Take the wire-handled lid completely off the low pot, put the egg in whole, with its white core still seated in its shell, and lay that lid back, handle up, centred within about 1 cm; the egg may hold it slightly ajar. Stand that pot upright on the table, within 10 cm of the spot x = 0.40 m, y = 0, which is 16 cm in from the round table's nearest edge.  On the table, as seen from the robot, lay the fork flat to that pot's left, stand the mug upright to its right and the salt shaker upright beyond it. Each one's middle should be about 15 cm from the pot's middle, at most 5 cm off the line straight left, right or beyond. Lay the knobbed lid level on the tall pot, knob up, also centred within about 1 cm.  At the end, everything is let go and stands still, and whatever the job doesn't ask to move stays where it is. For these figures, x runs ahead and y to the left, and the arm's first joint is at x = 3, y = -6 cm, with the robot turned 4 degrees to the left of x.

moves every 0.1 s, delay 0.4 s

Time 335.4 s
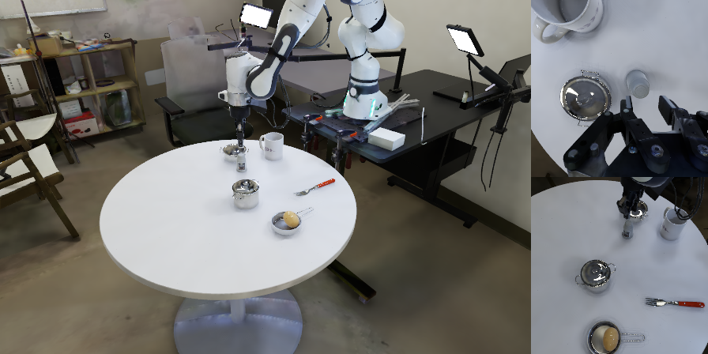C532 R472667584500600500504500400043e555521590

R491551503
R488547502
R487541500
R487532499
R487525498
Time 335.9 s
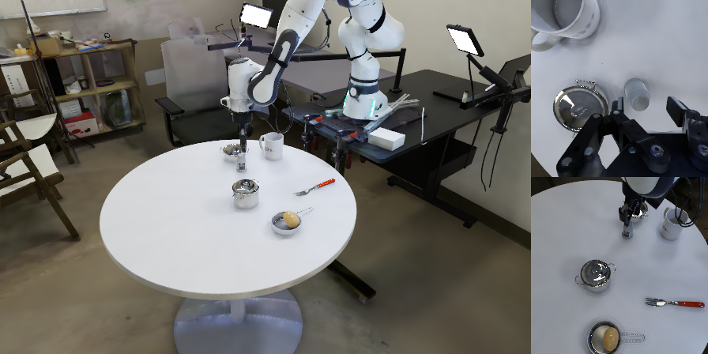C532 R475675584502600500504500400060e553525590

R488518498
R489513498
R490511499
R490510499
R491510500
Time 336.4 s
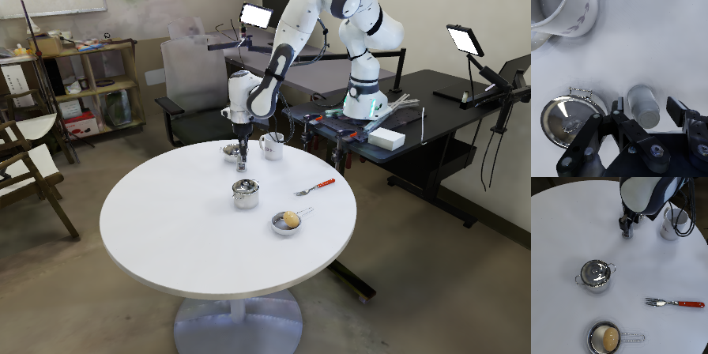C532 R475684584502600501505501400060e549531588

R491511500
R492510501
R494508501
R497505500
R499501499
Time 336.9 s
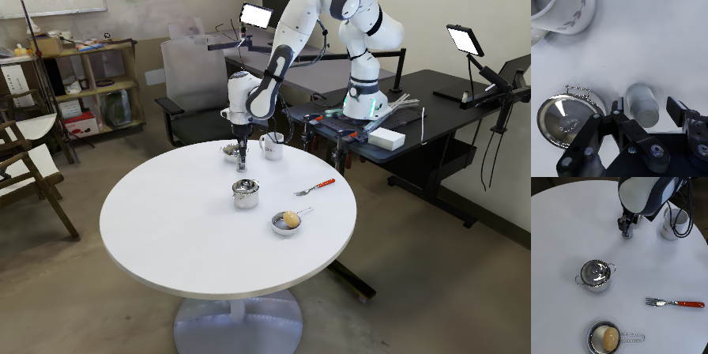C532 R474684584501600500504500400060e548533587

R500499498
R501497499
R501497500
R502498500
R502498500
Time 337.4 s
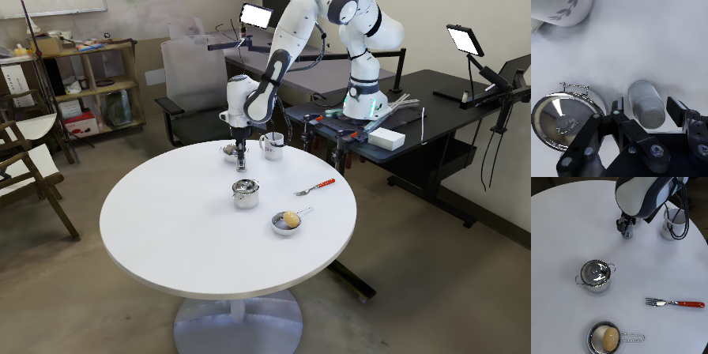C532 R472687584500600500504500400060e547535587

R502498500
R502498500
R502498500
R502498500
R502498500
R502498500
R502498500
R502498501
R502498501
R502498501
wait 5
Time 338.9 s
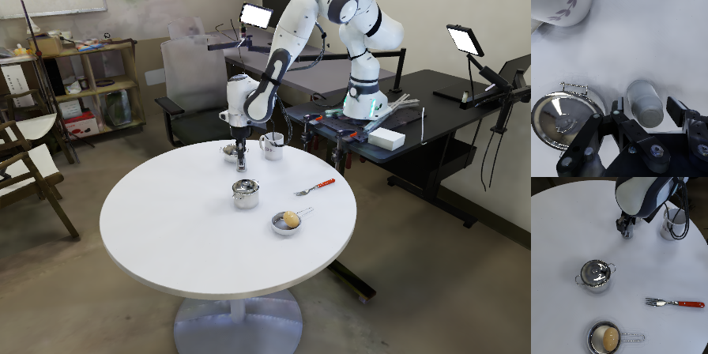C532 R472687584500600500504500400060e547535587

R499501501500500500460
R499501500500500500460
R499501500500500500460
R499501500500500500460
R499501500500500500462
R499501501500500500462
